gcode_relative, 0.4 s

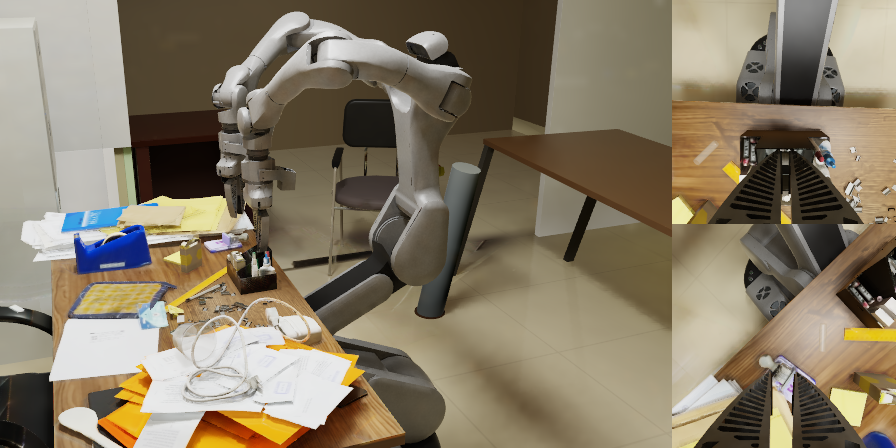R 186 -271 117, 0 -1 -100, 67 74 -1, 26. L 168 -28 98, 0 1 -100, -6 100 1, 9. Base. Camera 559 1747 818, -30 -89 -34, -95 32 0

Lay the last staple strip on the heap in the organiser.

T1 G91 G1 X0.0 Y0.0 Z0.0 A0.0 B0.0 C0.0 S27.8
T2 G91 G1 X-1.2 Y-0.3 Z-32.1 A0.0 B0.1 C0.0 S8.3
